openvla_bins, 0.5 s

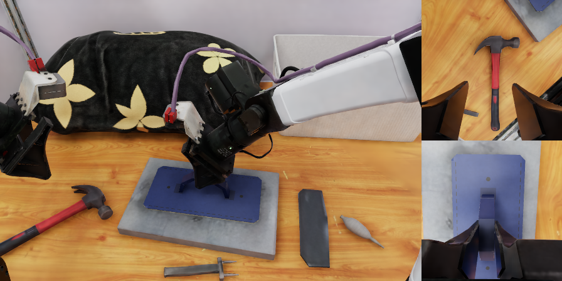R -23 76 640, -67 48 56, 16 -65 74, 20. L -302 35 561, 47 38 80, 62 51 -60, 66. Camera 549, -2 -75 -67

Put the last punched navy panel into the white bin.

146 96 97 128 128 128 0 128 128 128 128 128 128 189
